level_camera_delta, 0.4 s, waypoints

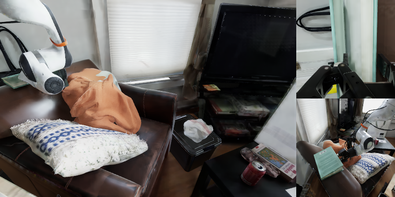R -601 329 739, -72 22 66, 18 97 -13, 51. Camera 861, 2 50 87, 100 -5 0

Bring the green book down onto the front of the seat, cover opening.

R498501497505501500501
